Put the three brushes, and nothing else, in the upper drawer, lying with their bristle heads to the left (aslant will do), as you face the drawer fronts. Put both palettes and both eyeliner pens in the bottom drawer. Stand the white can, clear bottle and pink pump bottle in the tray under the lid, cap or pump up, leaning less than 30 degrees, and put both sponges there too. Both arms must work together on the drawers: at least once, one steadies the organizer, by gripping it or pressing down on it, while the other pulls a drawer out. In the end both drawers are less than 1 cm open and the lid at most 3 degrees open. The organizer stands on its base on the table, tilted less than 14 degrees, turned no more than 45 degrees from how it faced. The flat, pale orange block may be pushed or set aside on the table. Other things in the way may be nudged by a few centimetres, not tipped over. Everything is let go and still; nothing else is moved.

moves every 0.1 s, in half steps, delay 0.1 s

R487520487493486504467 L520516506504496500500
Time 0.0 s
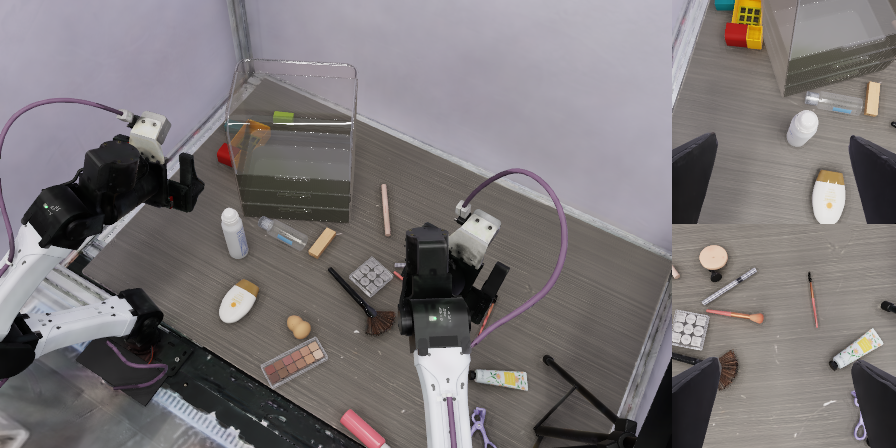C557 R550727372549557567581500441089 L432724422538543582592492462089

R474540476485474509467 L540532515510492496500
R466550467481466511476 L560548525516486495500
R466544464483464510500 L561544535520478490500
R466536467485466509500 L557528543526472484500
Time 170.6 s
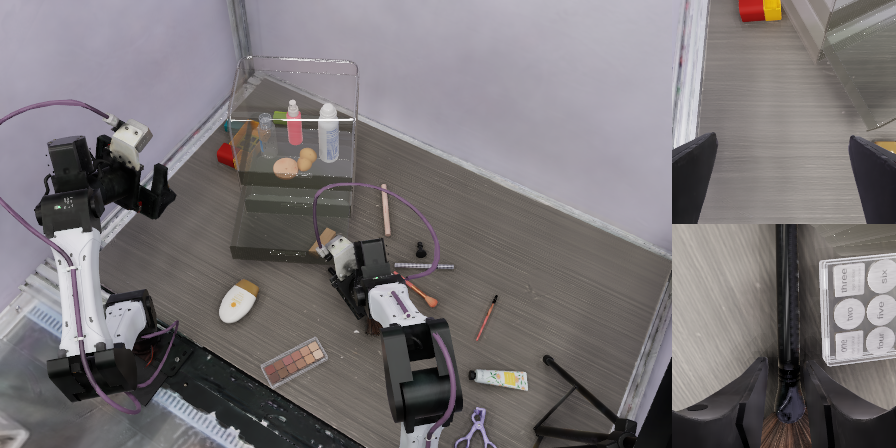C557 R512801397475585547578489561016 L417737427545551573585500448089

R500498500500500500485
R500498500500500500485
R501498502500500500485
R512486485
R524474471
R539462453
R547448443
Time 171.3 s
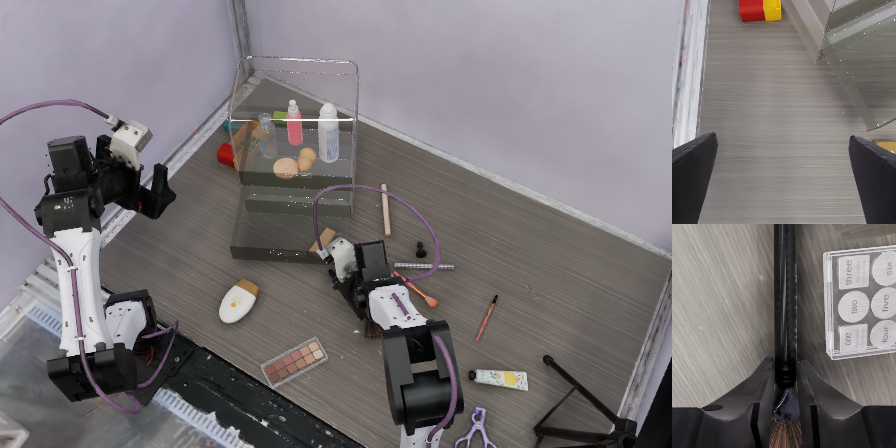C557 R513800393476585546578489561016 L417737427545551573585500448089

R547446450
R537454456
R520474467498494501490
R509492476496492500490
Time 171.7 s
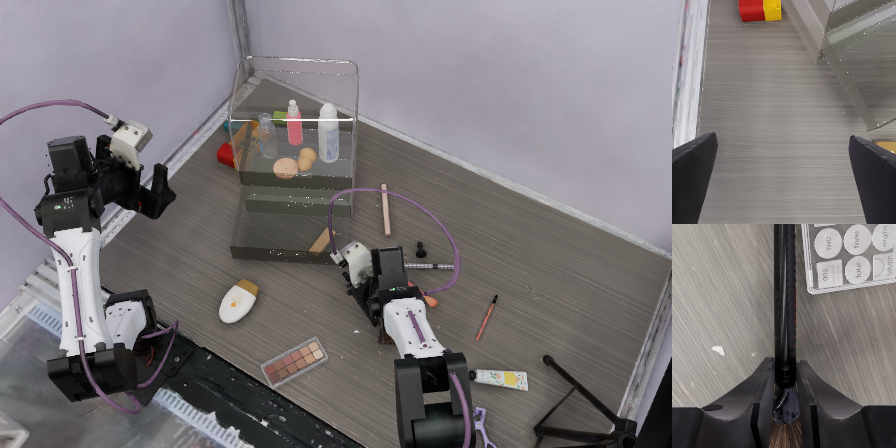C557 R519793388478584549580487559016 L417737427545551573585500448089

R504498484496492500490
R502498487497494502490
R501498490
R502496492
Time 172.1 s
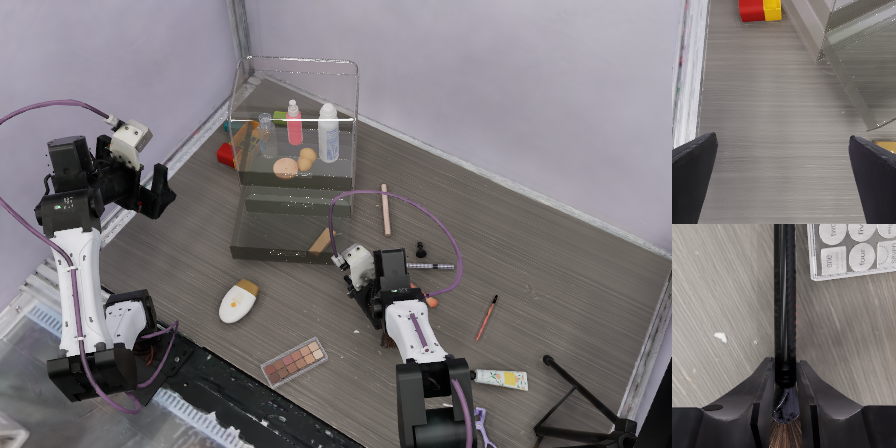C557 R520793387477585548579488560016 L417737427545551573585500448089

R501496495
R501496497
R499496498
hold
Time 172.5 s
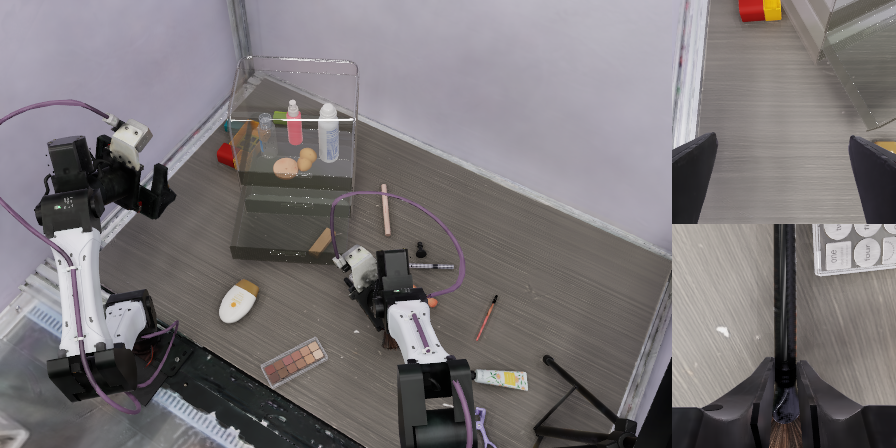C557 R520793386476585547578489561016 L417737427545551573585500448089

hold
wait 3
R515484502500512504490
R530468503502524511490
R541450506502538515490
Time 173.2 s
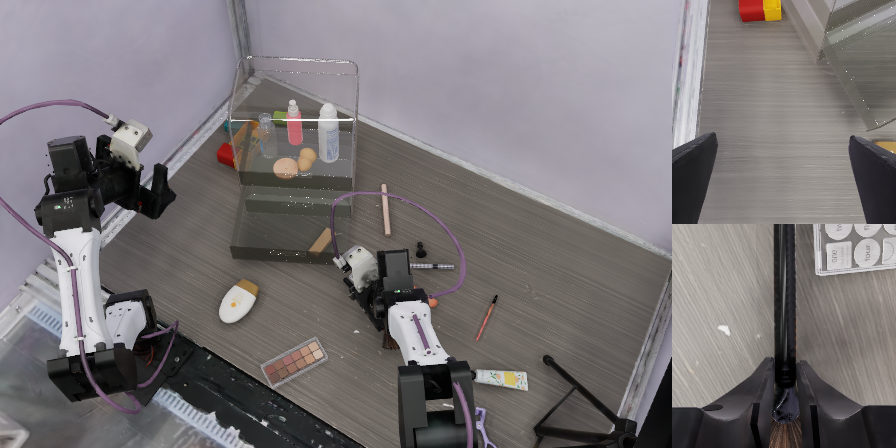C557 R522792385476585547580489560016 L417737427545551573585500448089

R540438511504548521490
R521436520503552524490
R507436531501554525490
R494438541501556525490
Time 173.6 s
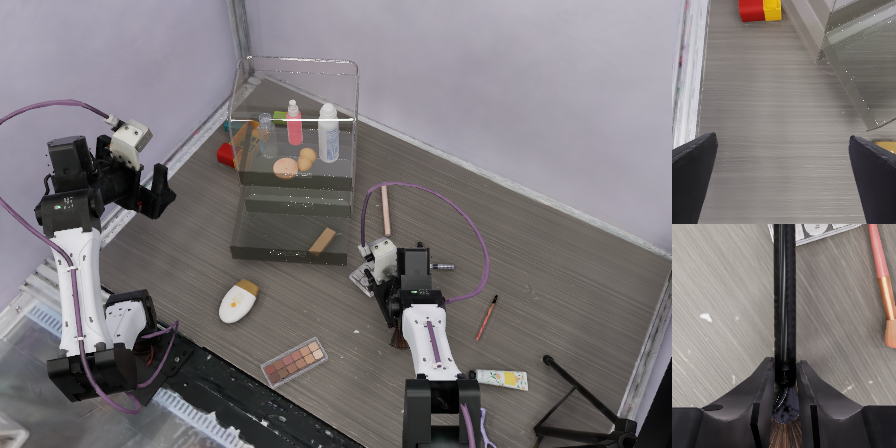C557 R527785386479583552591497541016 L417737427545551573585500448089

R489442544500558523490
R484448547499560522490
R480456547499562522490
R470464551499562522490
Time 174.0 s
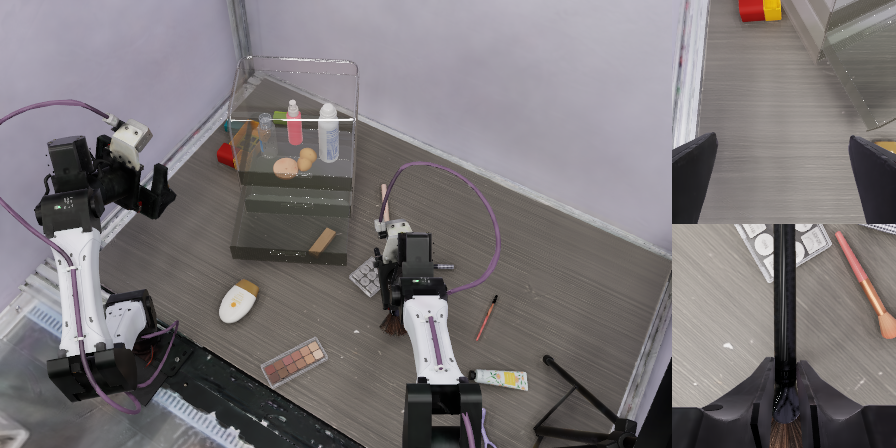C557 R525776391484580558598507517016 L417737427545551573585500448089

R467472550497562523490
R470474554497564523490
R469470556499564522490
R465468559501564521490
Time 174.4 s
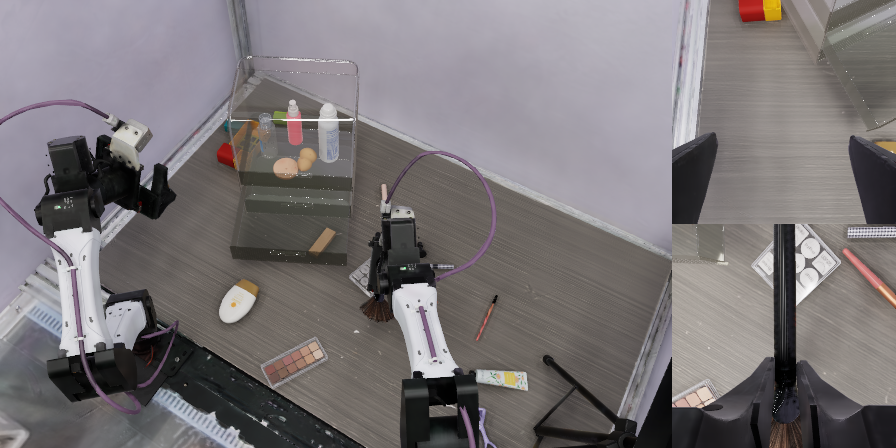C557 R520772397490579560598518492016 L417737427545551573585500448089

R463470558504564521490
R461472559505566520490
R459476560505566520490
R457476564507566519490
